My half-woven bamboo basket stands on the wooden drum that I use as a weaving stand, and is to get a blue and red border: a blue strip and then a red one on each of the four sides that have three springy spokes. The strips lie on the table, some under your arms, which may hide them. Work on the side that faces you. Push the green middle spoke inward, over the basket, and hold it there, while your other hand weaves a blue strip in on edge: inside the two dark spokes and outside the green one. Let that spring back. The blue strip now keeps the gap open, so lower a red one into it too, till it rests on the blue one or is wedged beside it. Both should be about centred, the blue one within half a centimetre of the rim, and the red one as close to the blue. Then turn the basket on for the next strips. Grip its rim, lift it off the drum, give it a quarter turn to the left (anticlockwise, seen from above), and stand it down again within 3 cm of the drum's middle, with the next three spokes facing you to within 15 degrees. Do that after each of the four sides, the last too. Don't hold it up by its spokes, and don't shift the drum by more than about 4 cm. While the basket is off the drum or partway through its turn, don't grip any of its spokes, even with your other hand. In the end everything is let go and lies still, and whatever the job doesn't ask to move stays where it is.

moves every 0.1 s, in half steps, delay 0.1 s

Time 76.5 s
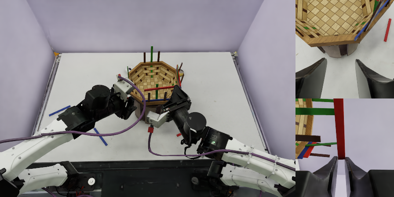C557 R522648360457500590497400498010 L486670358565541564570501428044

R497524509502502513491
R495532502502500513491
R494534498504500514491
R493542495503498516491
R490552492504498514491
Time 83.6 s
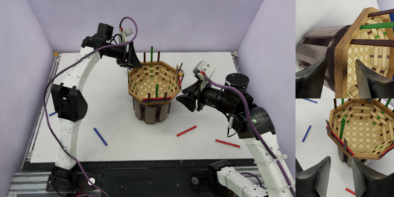C557 R526642350423527557559500580031 L491675410584551519554429455044

L510498497507500498500
L511484500509500499492
L511478498509500499492
L511478500507500498489
L508482501507500498494
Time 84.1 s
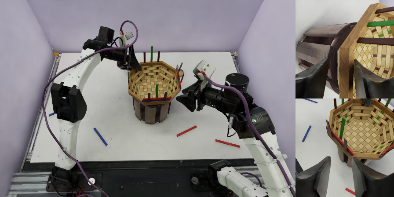C557 R526642350423527557559500580031 L491678409584552519554429456036

L506482502507500498490
L503486503506500500493
L504490501504500499489
L502494501502500501493
L502494501502500501495
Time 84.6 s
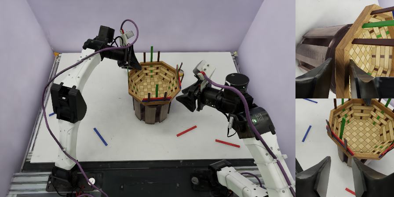C557 R526642350423527557559500580031 L492676409584551519554429454022

L499498504
hold
hold
L499506497496500499494
L499508497496500499494
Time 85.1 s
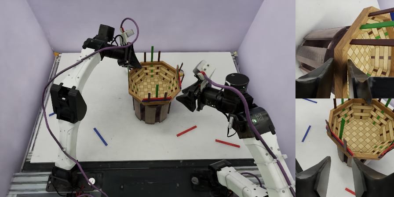C557 R526642350423527558560500580031 L492675410584550521554431452020

L499508497496500499494
L499508497496500499504
L499508497
L499506497498500499490
L499504497
L499504497
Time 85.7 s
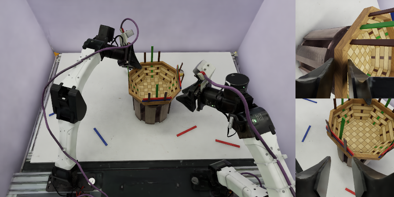C557 R526642350423527558560500580031 L492675410584550521554430453019

L501504498
L501504498
L500486500496500501490
L499468502495496502490
L493450508497484501490
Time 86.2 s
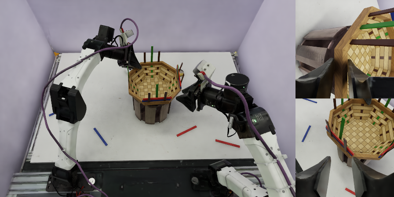C557 R526642350423527558560500580031 L492675409584550521554430453019

L488442517501472498490
L473456503496452499490
L461444495501438496490
L453428482508426494490
L450412487517420493490
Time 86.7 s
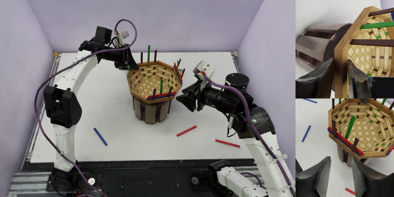C557 R526642350423527558560500580031 L488674406576556532565430470019

L455424489520416492490
L462442489517416493490
L469458487515414493490
L467462484515412493490
L467456484518410491490
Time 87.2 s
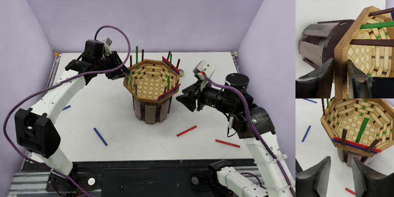C557 R526642350423527558560500580031 L479670394553558561574433500019

L465452484520408490490
L471446481523406489490
L473448480523406489490
L481454474522408486490
L481464470520408486490
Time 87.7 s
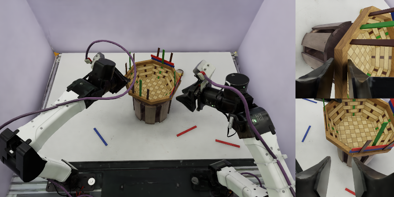C557 R526642350423527558560500580031 L477668383522556580570434528019

L488480468517414487490
L492488470517420489490
L498496480516432491490
L507500492517440495490
L506498502516454497490
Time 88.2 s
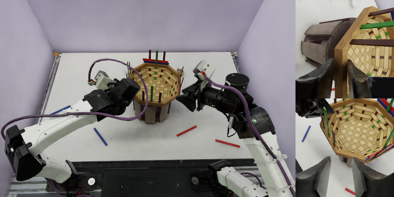C557 R526642350423527558560500580031 L481672371494556583556433549019

L506494506515466501490
L496484511515476501490
L491482514514482503490
L488480517513486505490
L490480518514488507490
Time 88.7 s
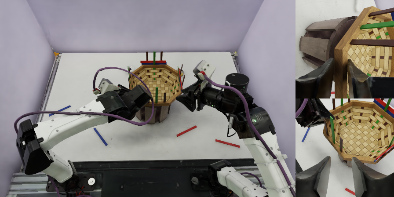C557 R526642350423527558560500580031 L484674369486556582548432555019

L490480518514488507490
L490480518514488507490
L490480518513490506490
L493480514511492504490
L494480511510494501490
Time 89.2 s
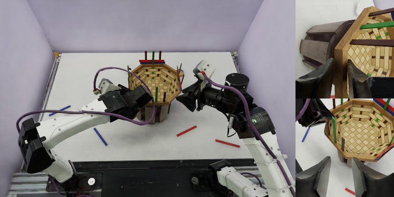C557 R526642350423527558560500580031 L483674370482554582549432555019

L497482509509496499490
L500486506507496498490
L503492503
L504494501
hold
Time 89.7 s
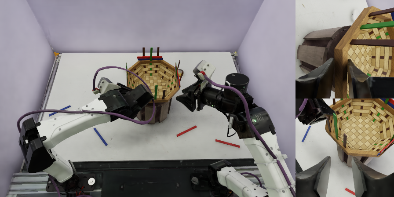C557 R526642350423527558560500580031 L482672371479550584548430553019

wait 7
L502508501
L502516501
L502522501499500502490
L498530499
L497528497
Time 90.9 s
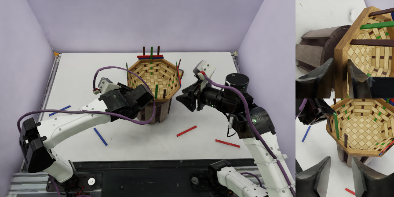C557 R526642350423527558560500580031 L482672372480549585547429553019

L496524499
L496518499497500503507
L496516499
L496516499497500503514
L496516499
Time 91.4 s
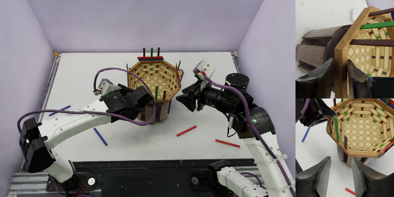C557 R526642350423527558560500580031 L483673372480550584547429553020

L494518498496500505500
L491520495495500509491
L491516495495500509490
L493512495495500507492
L493510495495500507500
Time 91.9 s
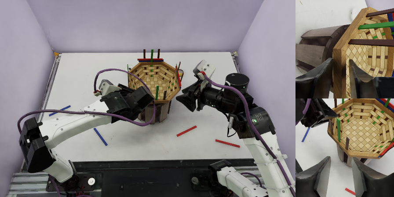C557 R526642350423527558560500580031 L483674372480550584546429553024

L493508495498500506500
L495506496
L496502499499500504508
L497502497499500504509
L499500497499502502507
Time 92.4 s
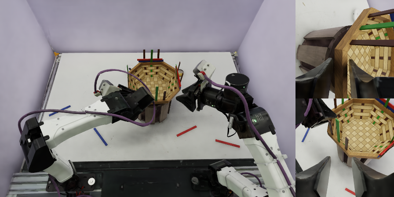C557 R526642350423527558560500580031 L482675371479550584547430554027

hold
hold
hold
hold
L501500498499502502513
L499502497497500501513
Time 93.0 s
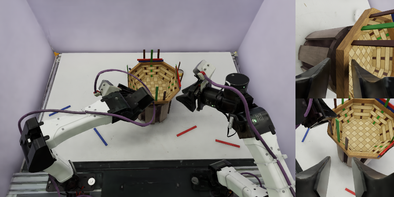C557 R526642350423527558560500580031 L482675371478550584548431554033

L489484488498502499510
L480468478
L473454467
L468442459498502495500
L467458455496504494500
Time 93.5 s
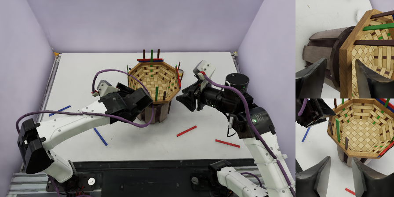C557 R526642350423527558560500580031 L480673369478551583550432554044

L467478455492504493500
L460530446482508498500
L453578435471512503500
L447624422459518509500
L446640418452522511500
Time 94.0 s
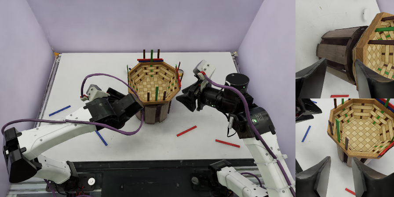C557 R526642350423527558560500580031 L471675360480555581553436556044

L449644416444526514500
L450644419440530515500
L452636426437530516492
L450632430435528517492
L461616442438524514490
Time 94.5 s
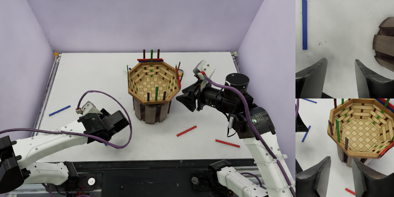C557 R526642350423527558560500580031 L457703345479576562569467564040

L470608452443522512495
L483596464452518511500
L492588474459514509500
L501564485471508505500
L505548493478502501500
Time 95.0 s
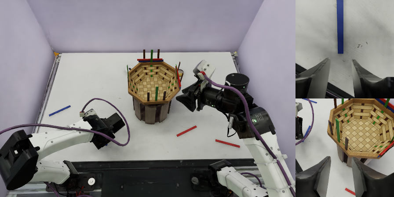C557 R526642350423527558560500580031 L449722337472588539578497563033

L506526496487500495500
L506514496491498495500
L506508494494498494500
L506506494494496494500
L505506493494496494500
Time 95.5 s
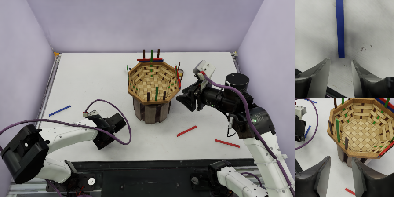C557 R526642350423527558560500580031 L449726337471589536579501561033

L505506493493496495500
L502504494493498495500
L501504496495498496500
hold
hold
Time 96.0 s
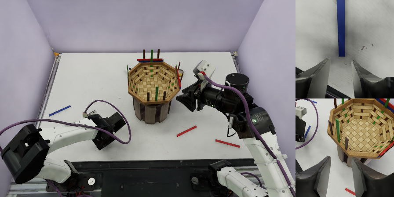C557 R526642350423527558560500580031 L449727336473590533578501562033

hold
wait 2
L501508503
L504518506502498501500
L502522505
L502520505
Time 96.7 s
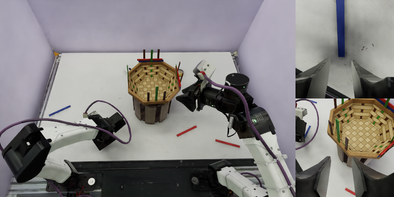C557 R526642350423527558560500580031 L449729336473591532578502562033

L504514506
L504512508
L502512505
L501512504
L499512502
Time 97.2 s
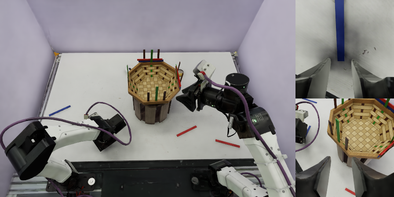C557 R526642350423527558560500580031 L449731336473591532578502562032

L499512502502498501500
L499510502
L499508502
L499508502
L499508502
L499508502
L499508502
L499508502
L499508502
L499508502
L499508502
L499508502
L499508502
L499508502
L499508502
L499508502
L499508502502498501468
L499508502502498501468
L496508499499498502480
L491508495499498504491
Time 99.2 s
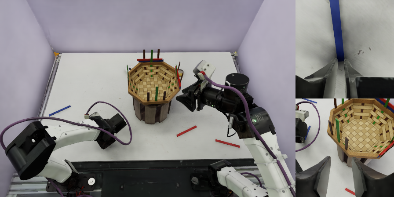C557 R526642350423527558560500580031 L451731338475591533578499562010

L491508495499498504491
L492508493499498504491
R485510507498500493500 L480488495500508517491
R467520516496500488500 L468468495504516531491
R433530517490490480489 L463442510511528542491
R407534512487482476489 L460420524514540551491
R409530513489480477471 L468394550523550557491
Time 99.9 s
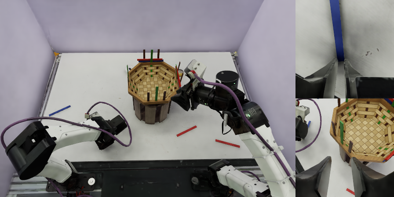C557 R519645351422533553556500583026 L447729337467588535581507558010

R424528512490482480479 L466378562527558562491
R459524515493490485487 L464370568528562567491
R480510516499494491500 L462364572529566569491
R495504509502498494500 L464362572529564569491
R501502503 L469360572531566570491
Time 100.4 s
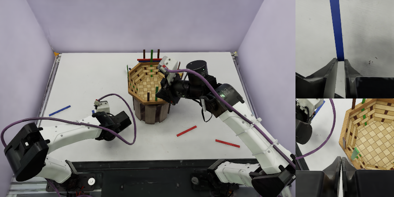C557 R506651355421544542548502588000 L443713346457570557590530530010

L481356567531564570491
R503496499 L494354566533564569491
R503496499 L504356556534562567491
R503496499 L509358548534562567491
L515360535534560567491
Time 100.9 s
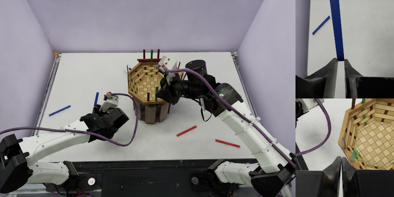C557 R505651355421545542548502588000 L440694356463546581579561501010

L524356528535558563491
L539354516536556561491
L546354508537556557491
L556358498538556556491
L560364491537556551491
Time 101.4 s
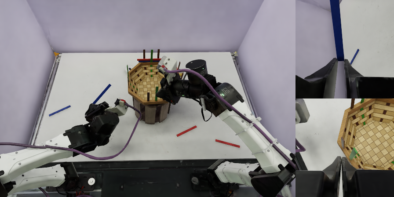C557 R506651355421545542548500588000 L445675359486523596548587486010

L565374489535556544491
L570386488533556539491
L567404491529552531491
L564418493529548527491
L563438496525542519491
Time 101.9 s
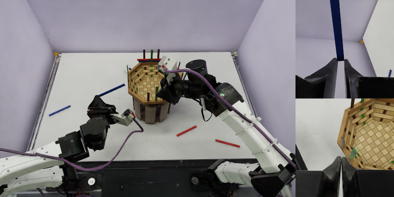C557 R506651355422545542548500588000 L455659357511508599516598490010

L562452498524540515491
L562474505522536510491
L562494511519532507491
L549502513516522503491
L534496512513516498491
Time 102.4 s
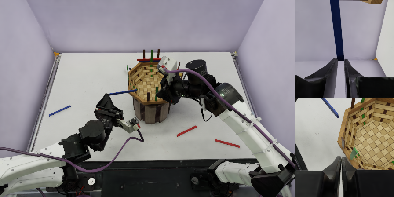C557 R506651355421545542547500588000 L465660358529505595499600495010

L521478505512510491491
L511460500512508485491
L507452498510506482491
L505456498510506482491
L505458498510506484491
